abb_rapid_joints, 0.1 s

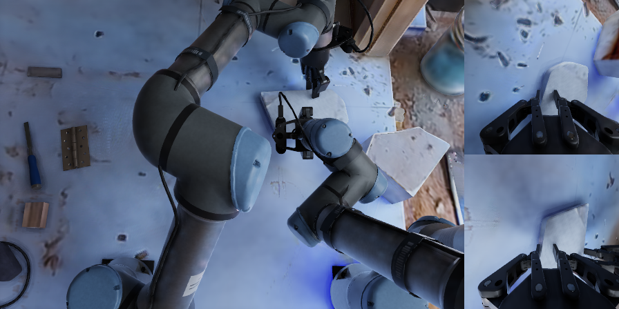R joints -44 -93 -145 -15 76 -51, 423 -156 39, 38 3 -92, 92 5 38, 31. L joints -116 -138 -63 -84 75 44, 552 -193 39, -33 -13 -93, -87 -33 36, 33. Camera 74 16 973, 29 2 -96, 3 -100 -1
T_ROB_R: MoveAbsJ [-44.3,-92.7,-145.3,-14.9,75.5,-50.9], vmax, fine, tool0;
T_ROB_R: g_MoveTo 30.8;
T_ROB_L: MoveAbsJ [-115.7,-137.9,-62.9,-83.7,74.9,44.1], vmax, fine, tool0;
T_ROB_L: g_MoveTo 33.1;

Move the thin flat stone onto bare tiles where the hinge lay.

T_ROB_R: MoveAbsJ [-43.3,-93.0,-144.8,-14.3,75.2,-52.0], vmax, fine, tool0;
T_ROB_R: g_MoveTo 30.0;
T_ROB_L: MoveAbsJ [-114.8,-136.1,-65.8,-82.7,74.6,42.8], vmax, fine, tool0;
T_ROB_L: g_MoveTo 33.3;
